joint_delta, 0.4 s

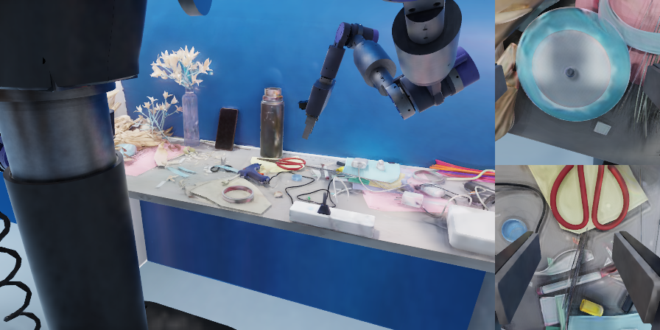R joints 154 -66 -116 -55 51 100 -64, 648 -229 137, 8 26 -96, 100 -2 8, 46. L joints 67 99 -94 -102 21 122 -15, 411 451 49, 5 15 -99, 20 -97 -14, 89. Camera -386 -418 426, 87 33 -36, 36 -93 0

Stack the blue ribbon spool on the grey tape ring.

R498495501500500499506499 L507481499508472493495501
